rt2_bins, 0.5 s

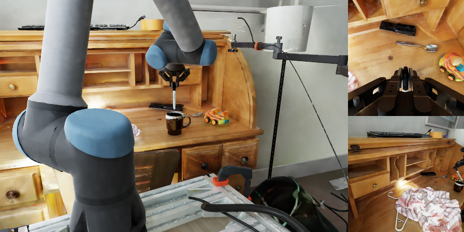R 578 -328 200, 56 -17 -81, -31 -95 -1, 12. Camera -456 6 400, 91 -29 -30, -31 -95 0

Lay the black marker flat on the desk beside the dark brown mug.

0 151 176 81 155 203 121 255
